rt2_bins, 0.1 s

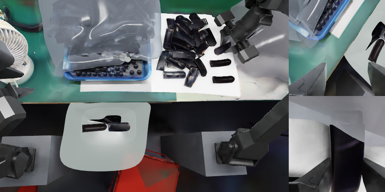R 375 -353 15, -3 1 -100, -90 -43 2, 22. L 165 219 227, 25 -37 -90, -82 -57 1, 37. Camera 49 15 594, 23 -11 -97, -3 -99 10

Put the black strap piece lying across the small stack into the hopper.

0 128 128 133 128 128 128 221 128 128 128 128 128 128 143
